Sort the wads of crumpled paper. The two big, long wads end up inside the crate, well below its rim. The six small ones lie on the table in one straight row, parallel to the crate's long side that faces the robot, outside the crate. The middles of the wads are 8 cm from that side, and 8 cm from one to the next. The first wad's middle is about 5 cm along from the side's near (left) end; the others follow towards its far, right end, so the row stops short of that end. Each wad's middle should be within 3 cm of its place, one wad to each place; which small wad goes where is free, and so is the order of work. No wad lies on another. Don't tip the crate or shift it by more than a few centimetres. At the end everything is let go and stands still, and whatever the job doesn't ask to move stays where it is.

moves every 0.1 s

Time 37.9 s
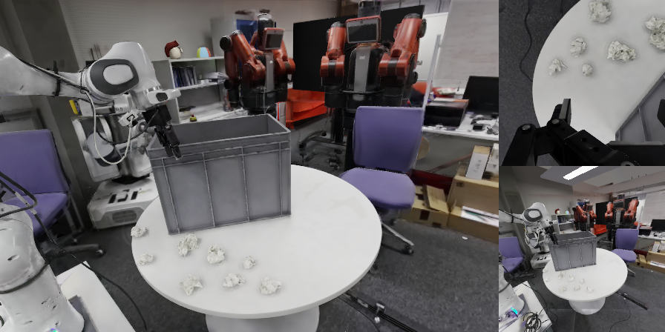C523 R438574439524597491448520583088e335510361

R501510502499496500500
R502520504499491501500
R504533508499485501500
R505542511499481501500
R505540510499482501500
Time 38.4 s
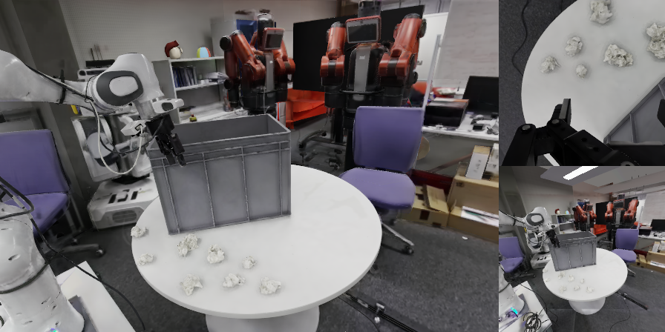C523 R438583441523597492437521575088e337510362

R505541510499481501500
R506542511499479500500
R506536510499481500500
R506538510498480500500
R507540510498479500500
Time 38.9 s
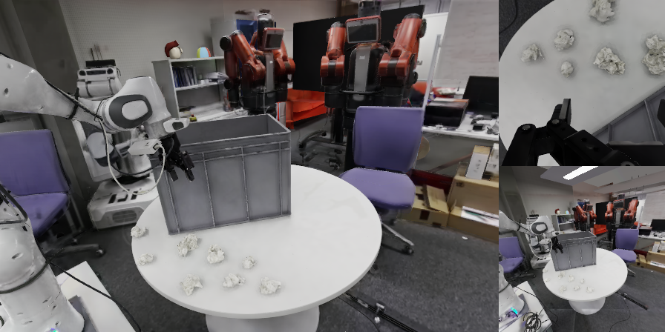C523 R439599444522597495421521558088e341509365

R507534509499481499500
R507537510499480499500
R507539511499479499500
R506533510499482499500
R506537510498481499500
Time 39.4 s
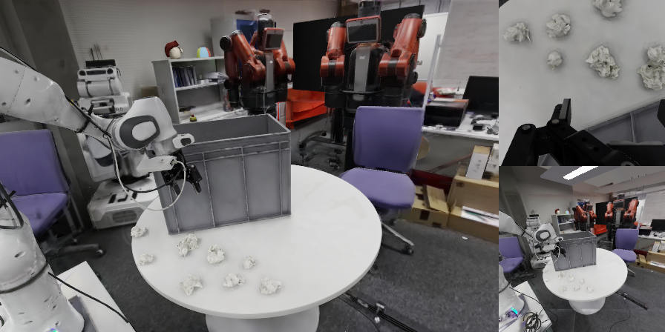C523 R441613447522597498410521538088e347508369

R507539511498478499500
R506532510499481499500
R507536510499481499500
R507538511499479499500
R507533510499482498500
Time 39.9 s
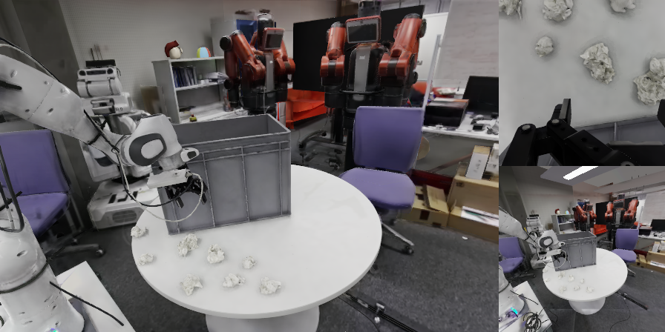C523 R442626450522598501403521515088e355508375

R507537511499481498500
R507540512499480498500
R507537511499482498500
R508540511499482498500
R509542511499481498500
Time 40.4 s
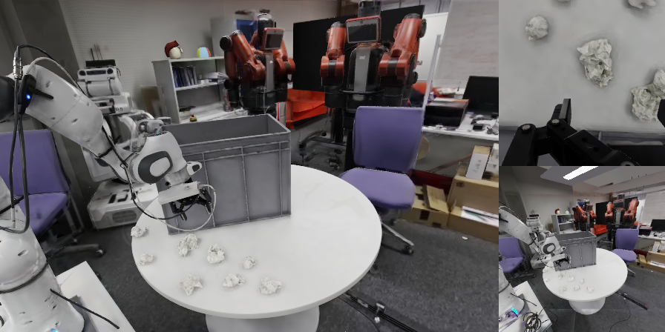C523 R443641454522597504403522493088e363510384

R509541511499481498500
R508530509499486498500
R508526508499489498500
R510521509500490498500
R511518509500491498500
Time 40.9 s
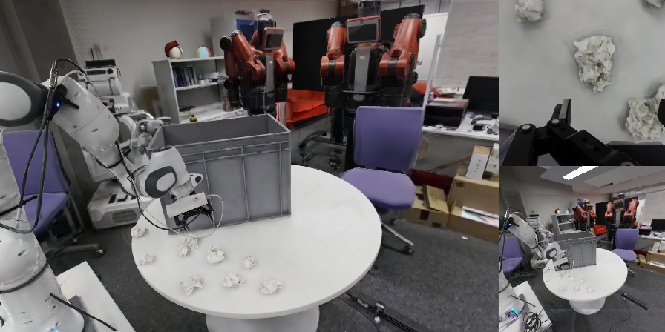C523 R443653456521598506405522477088e371513391

R511517509500492498500
R512515508500493498500
R511512507501494498500
R511510506501494498500
R511508505501495498500
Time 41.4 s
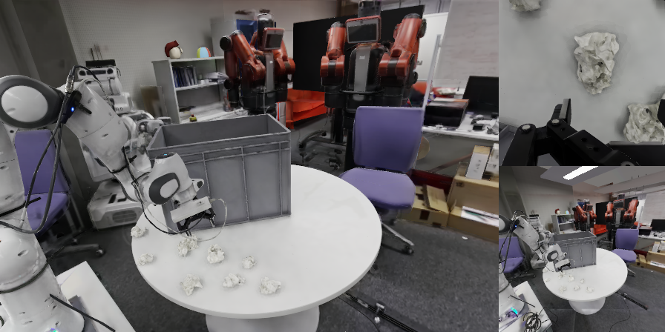C523 R444658457521598507407522471088e374515395

R511508505501495498500
R511508505501495498500
R511505505501496498500
R510502504501497498500
R510500504501498498500
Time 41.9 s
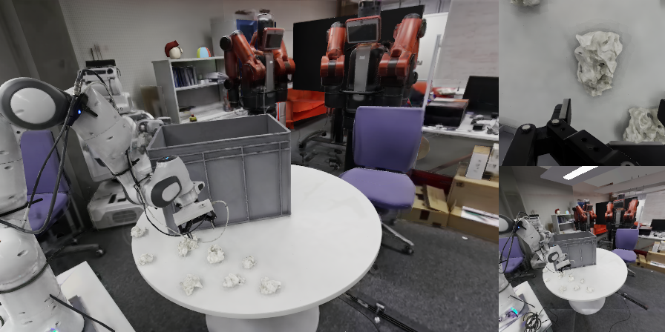C523 R444661457521598507408522468088e376517397

R509498504
R509498503
R509498503
R508499502
R505500501
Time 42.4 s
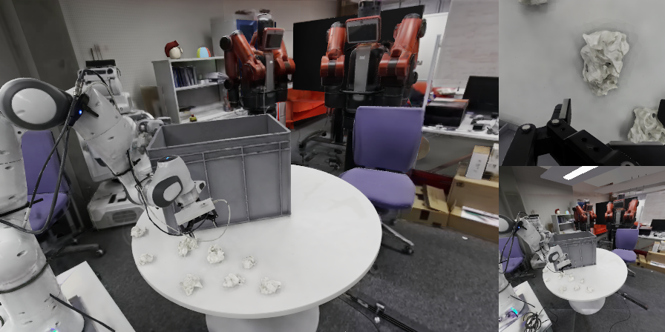C523 R446661458522597508409524467088e377517397

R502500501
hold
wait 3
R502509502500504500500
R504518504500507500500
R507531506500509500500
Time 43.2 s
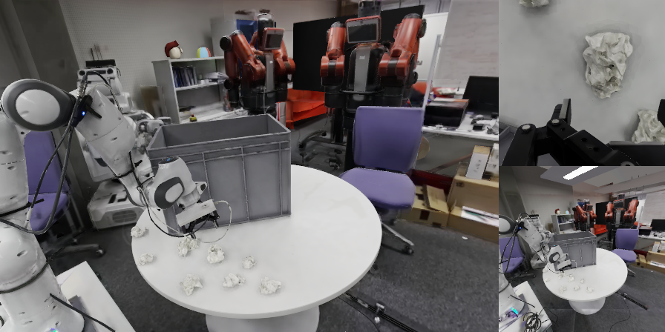C523 R448663458523597508408524469088e379519399

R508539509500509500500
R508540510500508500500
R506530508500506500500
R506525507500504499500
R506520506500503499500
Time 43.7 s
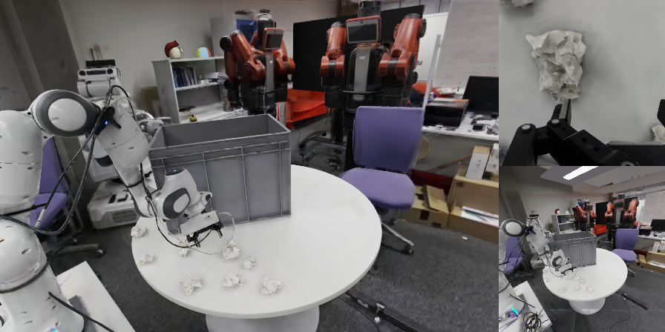C523 R450675460523597507406524474088e385526408

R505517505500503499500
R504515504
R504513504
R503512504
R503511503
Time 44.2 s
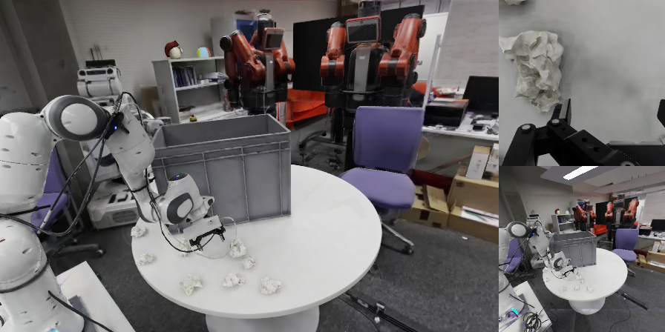C523 R451680460523597506406524475088e388529411

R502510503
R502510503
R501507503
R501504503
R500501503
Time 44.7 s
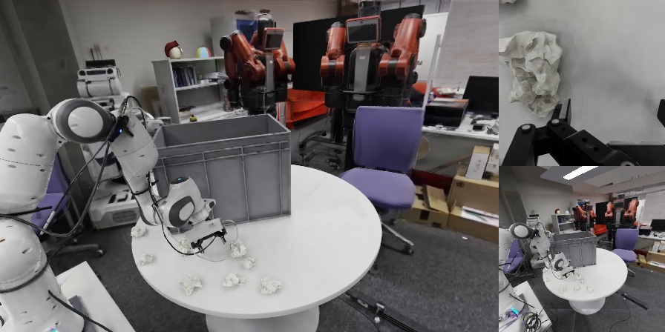C523 R452683461523597506406524475088e389532413

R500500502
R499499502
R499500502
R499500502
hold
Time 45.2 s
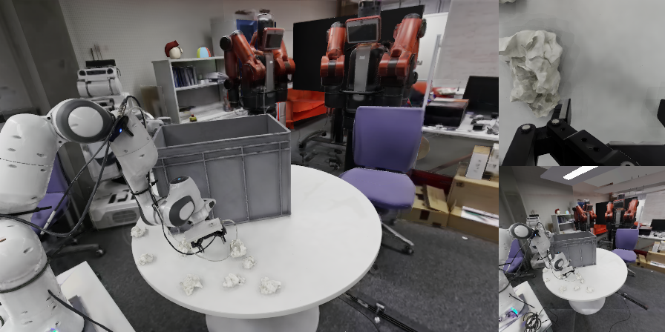C523 R452683461524597506406524476088e389532414

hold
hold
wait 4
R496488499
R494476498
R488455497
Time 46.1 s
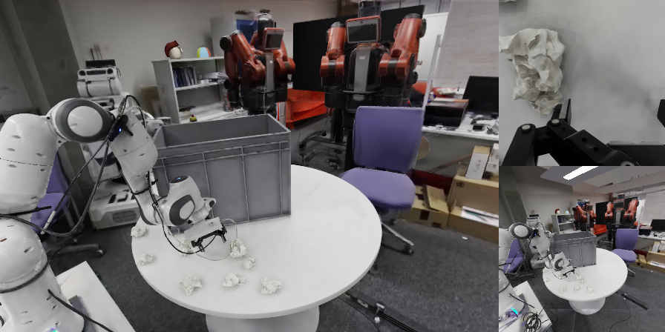C523 R453681462524597507406525477088e388530413

R482436494
R483424491498499502500
R485418489498498502500
R502440491498496502500
R517464492499494502500
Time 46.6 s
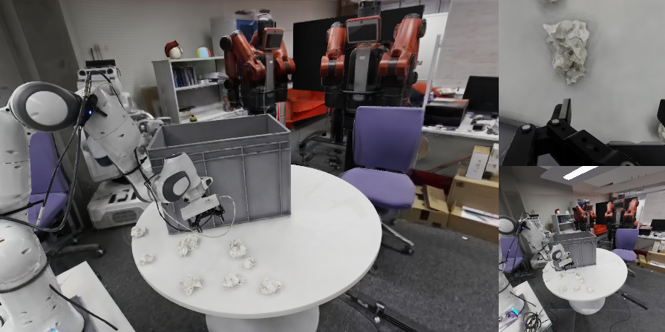C523 R454659464526596507407527475088e379520402

R525487494498494503500
R521500496498495503500
R520507501498496503500
R518510505499496503500
R516511506499497504500
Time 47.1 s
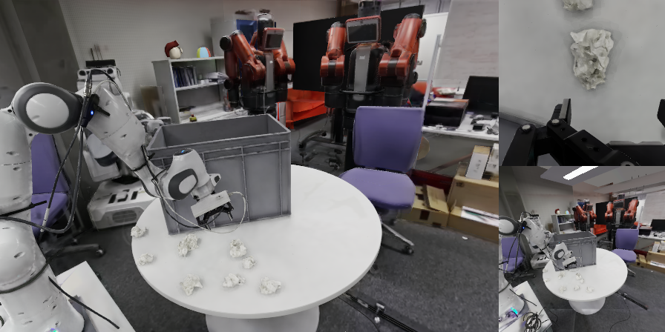C523 R462657463526596508408527472088e382520400

R515510505499497503500
R513508504499497503500
R510506503499498503500
R508505503499498503500
R507504502499498503500
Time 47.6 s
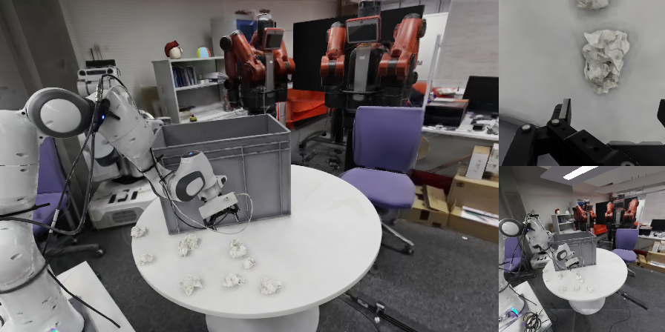C523 R467660464526596508408527470088e386523402

R507504502499498503500
R506504502499498503500
R504503501499498503500
R501502501499498503500
R499501500499499504500
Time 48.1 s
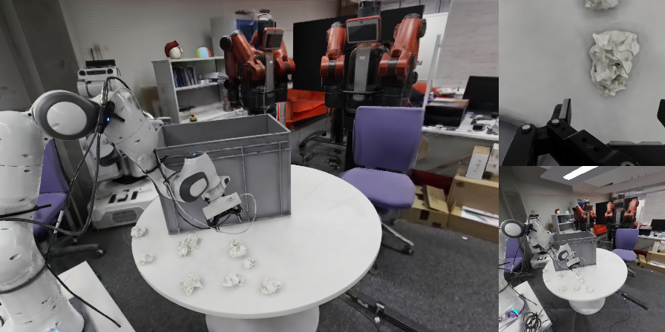C523 R470661465526596508409527469088e388525403

R497500499499499504500
R497499499499499503500
R497499499499499503500
R497499499
R498499499
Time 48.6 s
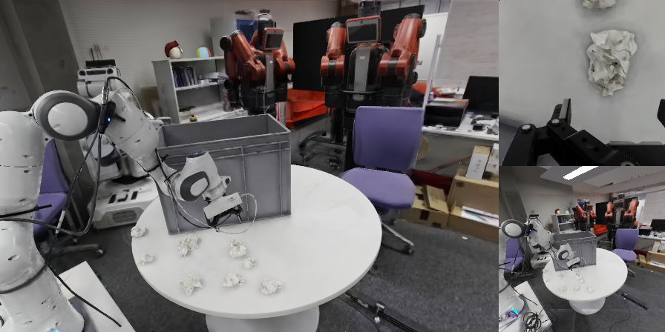C523 R470661465523597508408525468088e389525403

hold
hold
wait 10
R500506501500504500500
R501514502500507500500
R504529504500510500500
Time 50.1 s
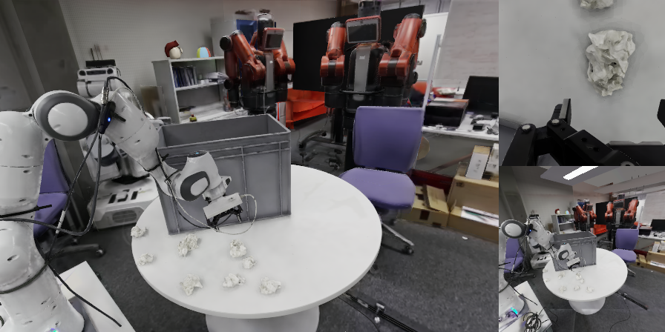C523 R470662465522597507407524471088e389526404

R506540505500511500500
R510545507500510499500
R512536509501507498500
R514532510501504497500
R514527509501503497500
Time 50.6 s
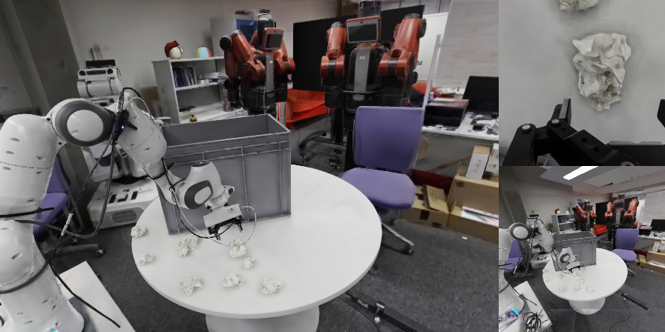C523 R470673465521598504404521479088e393531409

R514525508501502497500
R513523508502501497500
R512521508502501497500
R511520507502501497500
R511518506502501497500
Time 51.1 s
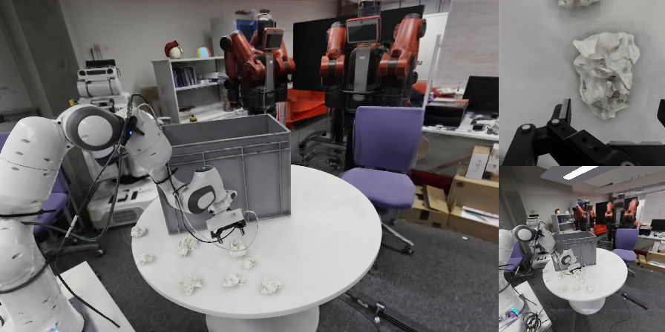C523 R471678466521598504404521480088e396535411

R511518506502501497500
R511518506501501497500
R510515506501501497500
R509513505502501497500
R508510505502501497500
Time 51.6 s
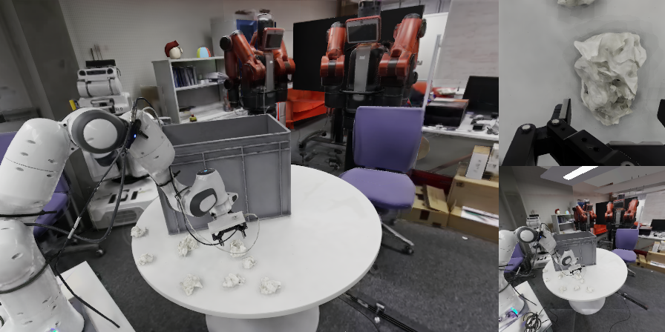C523 R472681466521598503404521480088e397538413

R508509505502500497500
R508508505502500497500
R507508505501500497500
R506508503
R504506502
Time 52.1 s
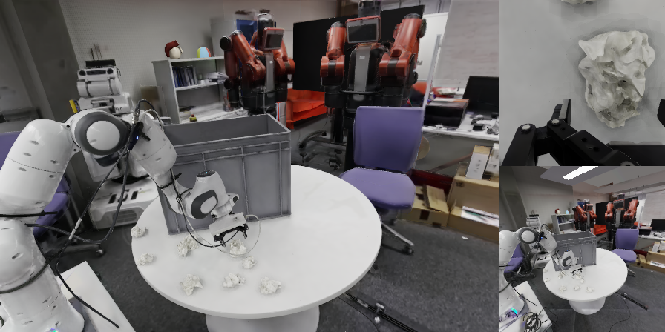C523 R474683466523597505405523481088e398539413

R502503502
hold
R500498501
R500497500
R499498499
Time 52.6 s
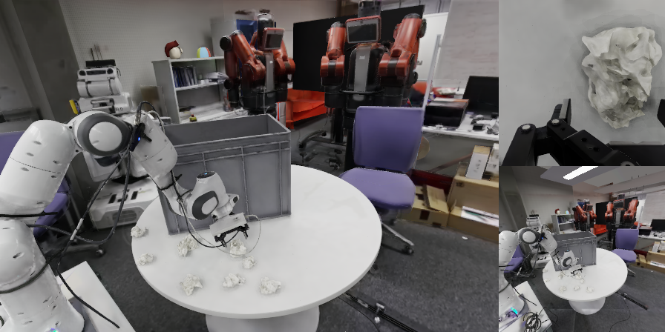C523 R475684467524597505405524480088e398540414

R499498498
R498499498
R498499498
R498499498
R498499498
R498499498
R498499498
R498499498
R498499498
R498499498
R498499498
R498498499
R499498499
R499498499
hold
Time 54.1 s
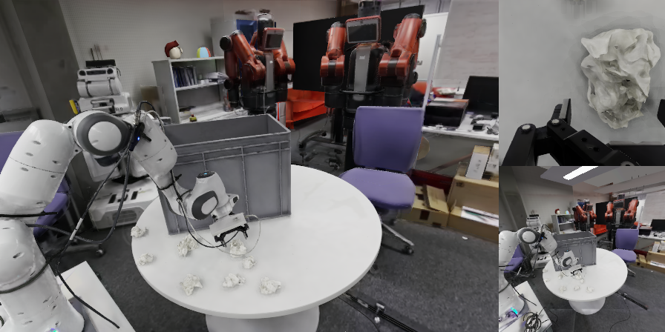C523 R474683467524597505405524480088e398540414

hold
hold
hold
hold
R500500500500500500460
R500500500500500500460
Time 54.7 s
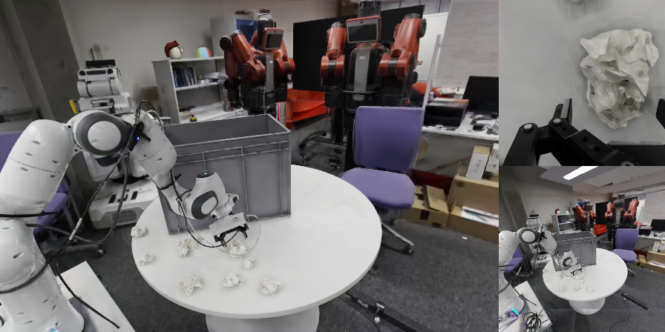C523 R474683467524597505405524480086e398540414

R500500500500500500460
R500500500500500500460
R500500500500501500460
R500500500500501500460
R500500500500500500460
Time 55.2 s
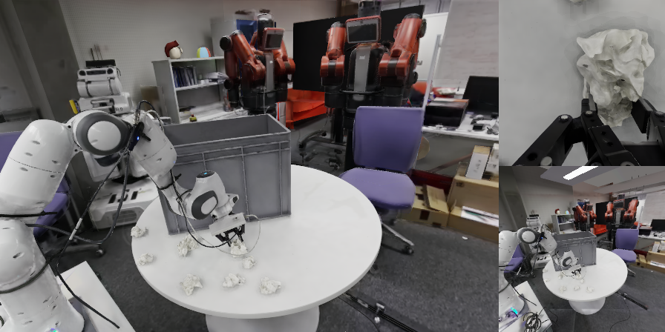C523 R474683467524597504405524481041e398540414

R500500500500500500460
R500500500500500500460
R500500500500500500460
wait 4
R500488500
R500475500
R497453500500500499490
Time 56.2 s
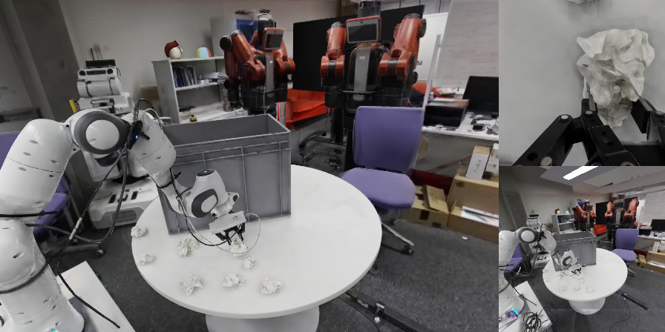C523 R475680467524597504405524481041e397537413

R494436500499500498490
R489425500
R485420499498501498490
R481421499498499499490
R479423498498497499490
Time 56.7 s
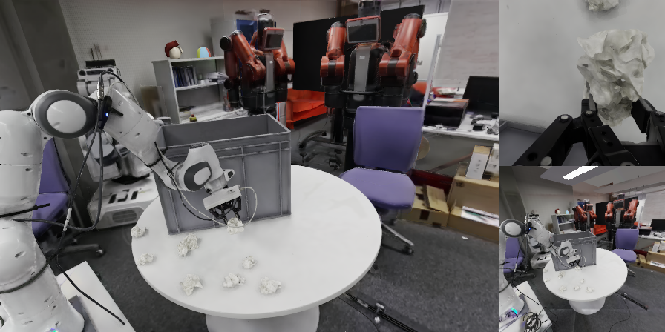C523 R473653468526596502405526481040e385524404

R476426499498494501490
R474427499499491502490
R473428501499488503490
R471429502500486505490
R471430503500484506490
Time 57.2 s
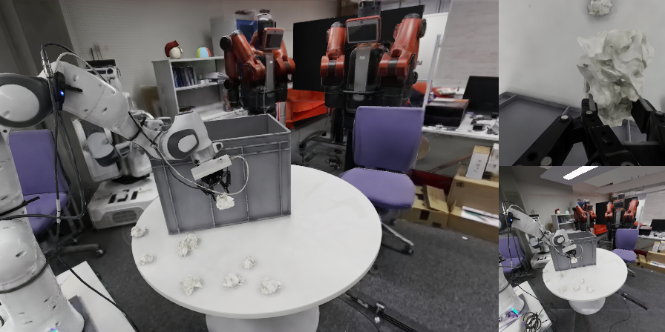C523 R464625467524597501407523470040e371514392

R471430504501484506490
R472430505502483506490
R474429508502482507490
R474429510502481507490
R474429513503481507490
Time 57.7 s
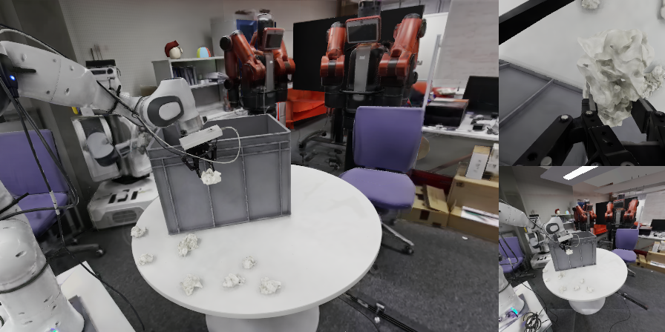C523 R453598466516599505413517453040e359509381

R473430518503480506490
R472431523504479506490
R470433530504478506490
R469435535505477505490
R469440544505476504490
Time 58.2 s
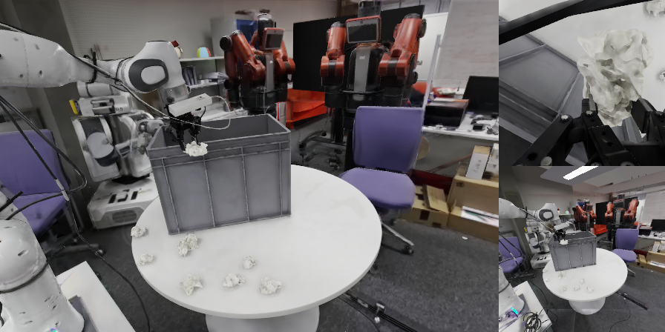C523 R441573471509599510426513434040e354508376

R468444550505476503490
R472457554505478502490
R476469557505480501490
R481478558504482501490
R490488547503486502490
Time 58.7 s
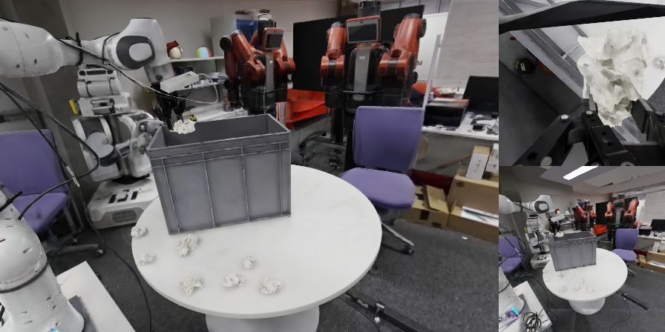C523 R430558483507599515441516421040e354508378

R491494549503487502490
R490498552503487501490
R486499558503486500490
R489499550503488501490
R490505550502487501490
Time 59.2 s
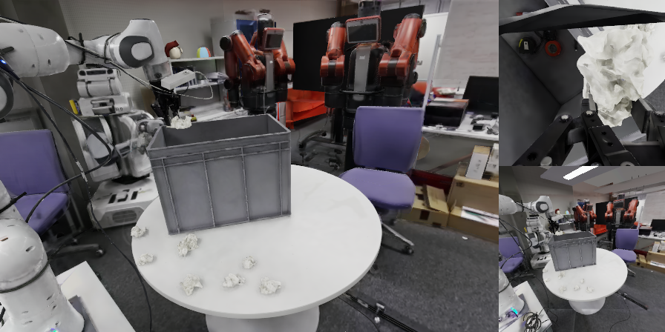C523 R423557497506599516452517414040e357509385

R492511551500486501490
R490516555499485501490
R494514547500488501490
R495521543498488501490
R497526540496487502490
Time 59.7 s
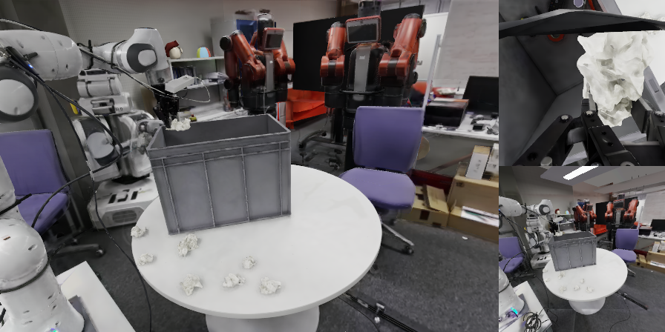C523 R418563508503599514463514408040e362512393

R496533541495486503490
R498526536496489503490
R499531534495489504490
R500534531494489504490
R499540531494488505490
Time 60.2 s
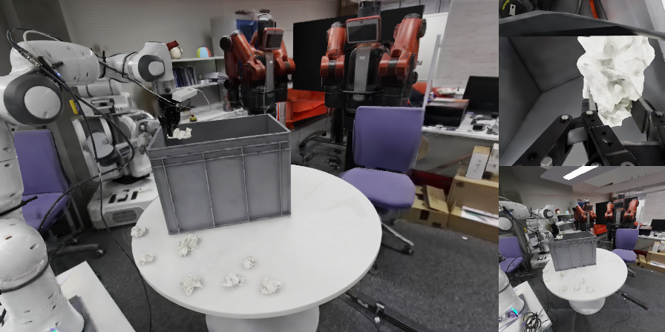C523 R416575515499600505473505404040e367516403

R500532528496491504490
R500535527495491505490
R501538524494491506490
R500543524494490507490
R501534523496492506490
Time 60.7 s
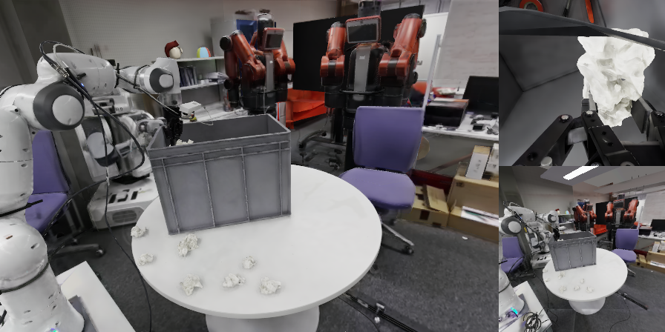C523 R415587518494600496480495402040e371521411

R501537522496492506490
R500540520496492507490
R498545519495492508490
R499536518497493507490
R498539518497494508490
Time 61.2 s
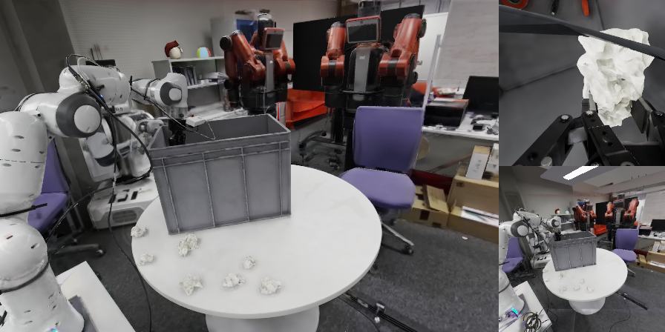C523 R414602519487598487486485402040e376528418

R497541516497494509490
R496546515497494510490
R497537515499495509490
R496539515499496510490
R495541513499497511490
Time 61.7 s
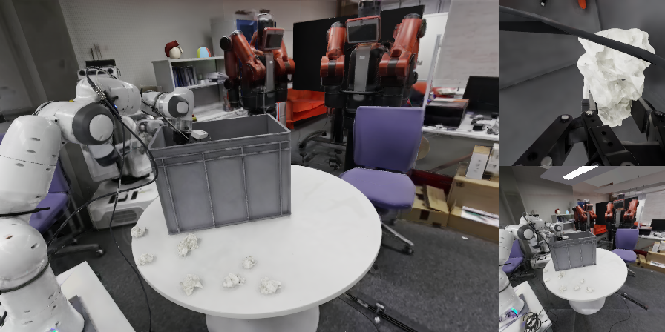C523 R413617519481596479491477403040e380535425

R493545512499497513490
R494537513500497511490
R494539512501498512490
R492541510501498513490
R491545509500499515490
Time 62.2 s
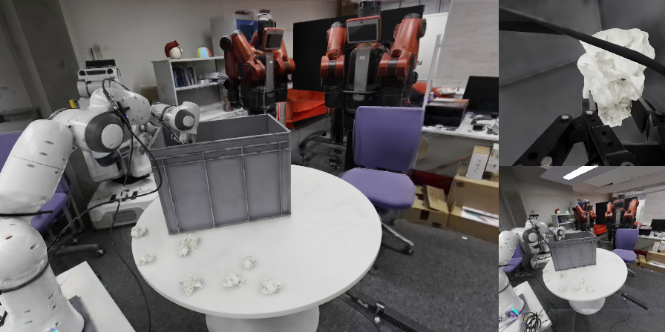C523 R410631518473592473495471405040e383542429

R493536510501499513490
R493539509501500513490
R491541508502500514490
R490543507502500514490
R492536509502500512490
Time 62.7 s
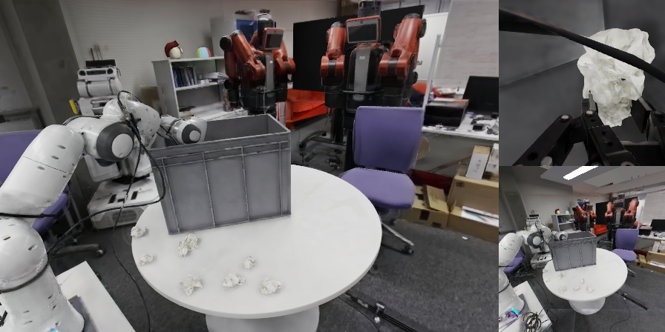C523 R408644515464588469498466406040e387549432

R493534509503501512490
R493529511503501511490
R494526511504501510490
R494524511504501510490
R495521511504501509490
